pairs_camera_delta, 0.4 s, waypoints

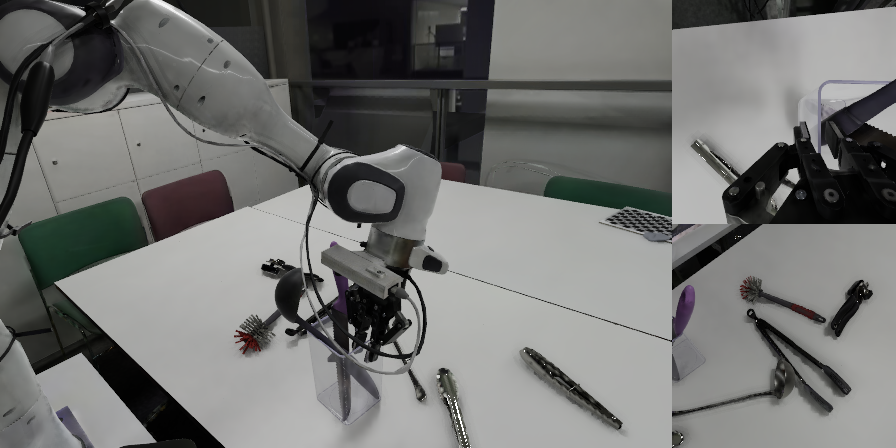R 50 215 695, -23 95 21, -68 -31 67, 24. Camera 627, -6 -91 -41

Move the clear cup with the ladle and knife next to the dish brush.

position x=+0 y=+0 z=-1 rotation rx=+0.0 ry=+0.1 rz=+0.0 grip=-24
